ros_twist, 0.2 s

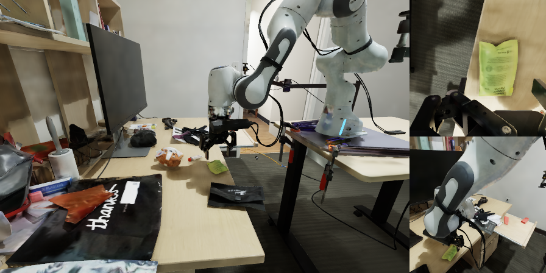R 596 127 49, 0 0 -100, 98 20 0, 88. Camera 740 813 397, -12 -93 -35, -99 13 0

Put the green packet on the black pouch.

twist: {linear: {x: 0.006, y: -0.002, z: -0.002}, angular: {x: 0.00, y: -0.02, z: 0.03}}
gripper: {position: 0.087}
